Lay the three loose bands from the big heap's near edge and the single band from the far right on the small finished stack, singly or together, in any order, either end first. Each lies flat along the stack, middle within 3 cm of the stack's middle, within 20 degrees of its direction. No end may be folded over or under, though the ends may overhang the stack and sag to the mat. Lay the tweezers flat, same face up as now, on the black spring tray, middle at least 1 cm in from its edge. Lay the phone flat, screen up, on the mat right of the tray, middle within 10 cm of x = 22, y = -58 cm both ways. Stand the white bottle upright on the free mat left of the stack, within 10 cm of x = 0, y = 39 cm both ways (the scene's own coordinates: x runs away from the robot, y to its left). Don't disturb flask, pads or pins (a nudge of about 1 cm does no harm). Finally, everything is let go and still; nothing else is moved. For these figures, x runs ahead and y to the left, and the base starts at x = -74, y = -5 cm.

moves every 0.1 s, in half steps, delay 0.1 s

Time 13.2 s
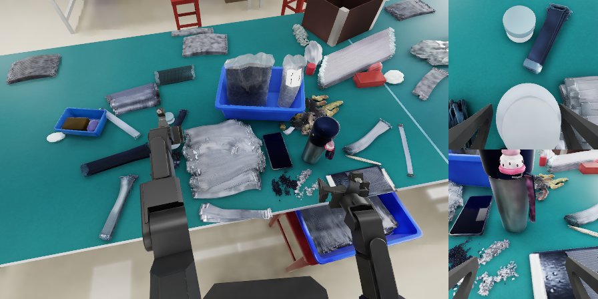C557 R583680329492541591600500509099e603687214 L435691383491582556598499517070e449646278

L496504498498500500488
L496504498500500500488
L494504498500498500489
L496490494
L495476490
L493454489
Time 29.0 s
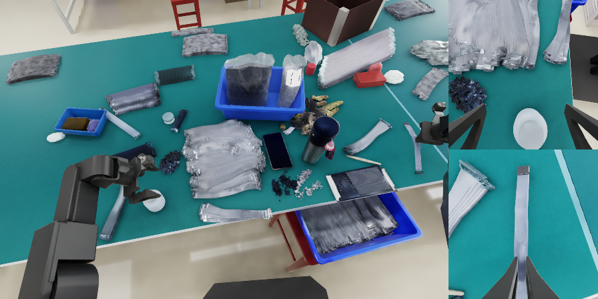C557 R672686368507595531597500477009e643636279 L440667321560579514523500403090e406627247

Re506508496
Re506508496
Re506508496
Re506508496
Re506508496
Re506508496
Re508508497
Re508508497
Re508508497
Re506508496
Re508508497
Re508508497
Re508508497
Re506508496
Re508508497
Re508506497
Re508506497
Re506508496
Re506508496
Re508508497
Re508506497
Re508508497
Re506508496
Re506508496
Re508506497
Re508506497
Re506508496
Re506508496
Re508508497
Re508506497
R487500485500490500492
R472500472500482500492
R463502455502472496492
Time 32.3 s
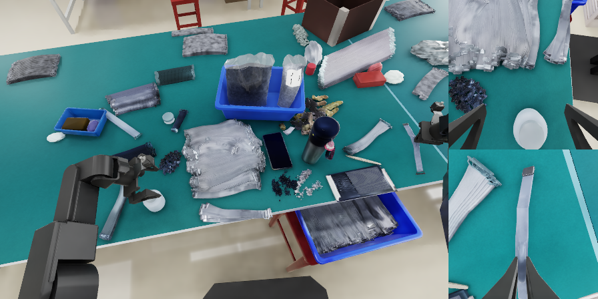C557 R669685367504595530598501482009e643639277 L440667321560579514523500403090e406627247

R454496445504466496492
R452482439508460495492
R449476432508456495492
R445476422506454494492
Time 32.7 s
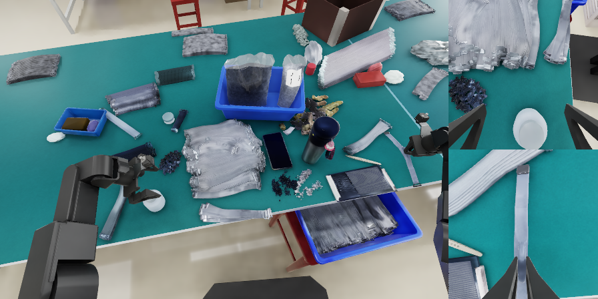C557 R658687357496596529600503506009e644652266 L440667321560579514523500403090e406627247

R436480417504450494492e552504415
R432482415504448494492e570476415
R443488404501444484492
R426490413503444492492
